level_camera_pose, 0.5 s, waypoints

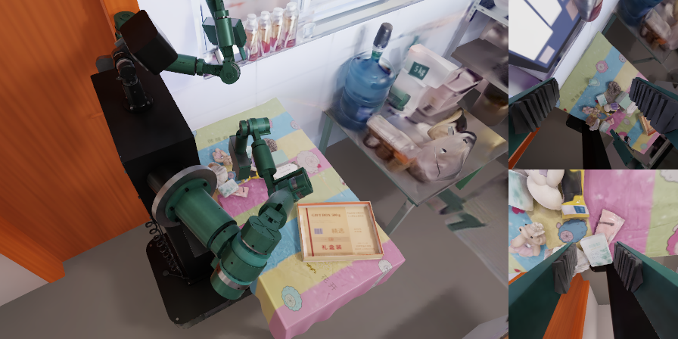R -71 1113 777, -12 99 6, 28 9 -95, 41. L -83 833 1179, 25 96 12, 89 -18 -42, 80. Camera 1230, 0 81 58, 100 0 0
R482778444488599506528509405041 L479708545525596512589482458080

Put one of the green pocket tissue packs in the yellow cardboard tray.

R478782442493599508546511412068
